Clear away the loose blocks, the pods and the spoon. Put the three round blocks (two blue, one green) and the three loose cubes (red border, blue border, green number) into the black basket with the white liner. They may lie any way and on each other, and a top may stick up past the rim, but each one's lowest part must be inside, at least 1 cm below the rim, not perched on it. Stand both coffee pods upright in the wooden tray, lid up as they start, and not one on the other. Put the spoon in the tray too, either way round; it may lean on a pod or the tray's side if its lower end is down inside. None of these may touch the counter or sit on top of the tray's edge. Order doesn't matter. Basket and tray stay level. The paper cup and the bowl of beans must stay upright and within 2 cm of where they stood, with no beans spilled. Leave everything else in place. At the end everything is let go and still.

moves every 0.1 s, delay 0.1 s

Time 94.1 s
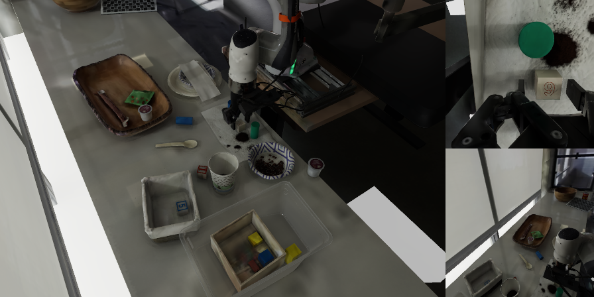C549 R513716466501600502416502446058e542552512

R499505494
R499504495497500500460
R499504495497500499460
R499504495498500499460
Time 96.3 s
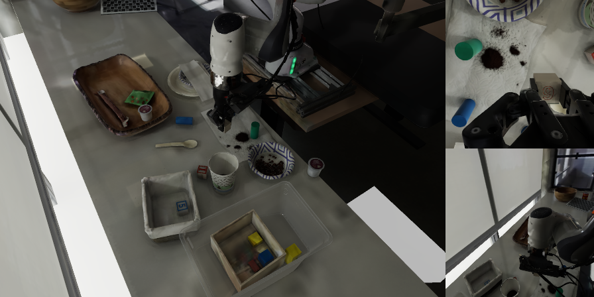C549 R497690438498600500435499424030e543550517

R453484436508471506490
R453486435507471507490
R452485434507471508490
R450486433506471508490
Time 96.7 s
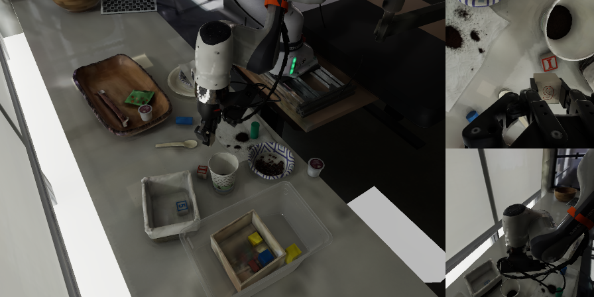C549 R486685418493600501460498408030e539556506

R449486433506472508490
R447490432505472508490
R445494431505473508490
R445508434505475508490
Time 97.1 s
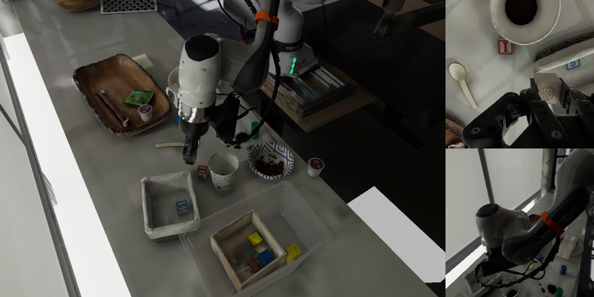C549 R473682398487599499489498401030e533567495

R446522437504476509490
R451540450503478509490
R456554461503480509490
R463555473502484508490
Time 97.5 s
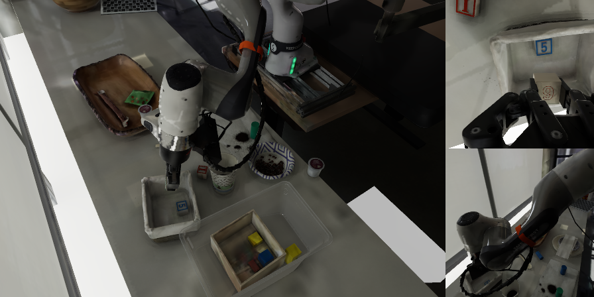C549 R461690381482598497513499401030e526583484

R468552479501488507490
R474538484501492506490
R478526487500495506490
R482514488500497505490
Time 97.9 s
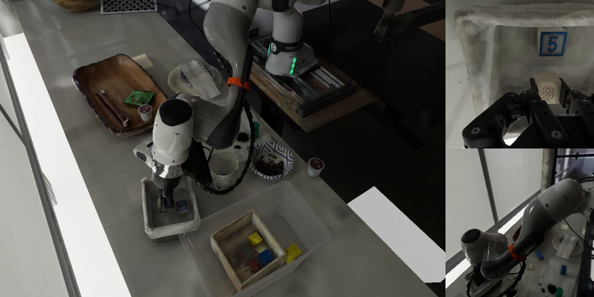C549 R455708378480598495524500403030e521597478

R485508490500498505490
R488502492501499505490
R489498493501499505490
R492500496501500503490
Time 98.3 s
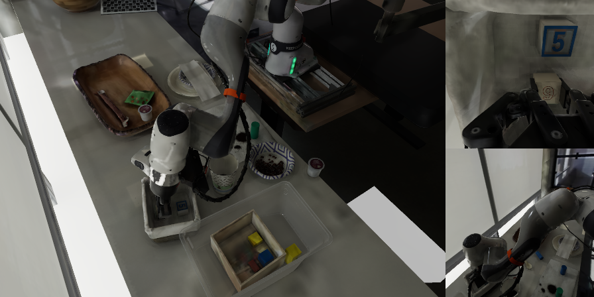C549 R452715376479598494525499403030e520604477

R494504499502502502490
R495503500502502502490
R496503501502501502490
R497503501502501502490
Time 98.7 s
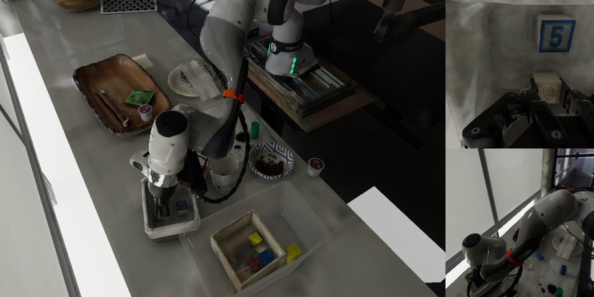C549 R451715375479598494525499403030e519605476

R497503502502501502490
R497503501502501502490
R497503502502501502490
R497503502502501502490
R497503502502501502490
R497503502502501502515
R497502502502501502515
R497502502502501502515
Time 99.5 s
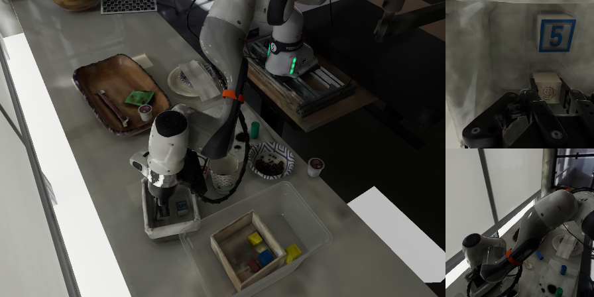C549 R451715375479598493525499403030e519605476

R497499500502501503508
R499485498501501503500
R502477499502501503500
R516457502502501500500
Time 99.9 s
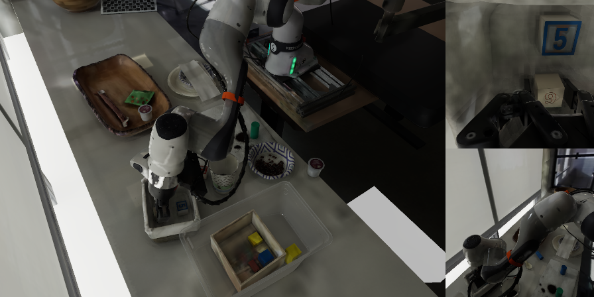C549 R451716375479598494524499403044e519606476

R529439507503501498500
R545426517504501493507
R558422528506502489507
R564428548506503485511
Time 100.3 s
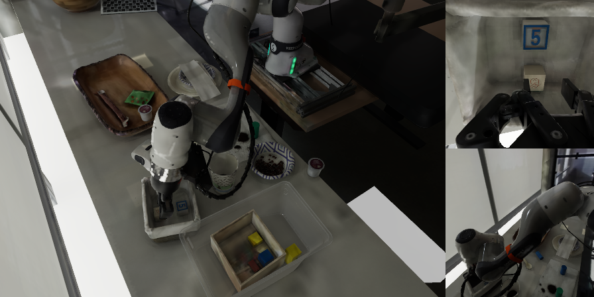C549 R457703373481598494524499403049e522598478

R564435563506503483506
R556451582506502481505
R549464596506501480500
R536491598506501482500
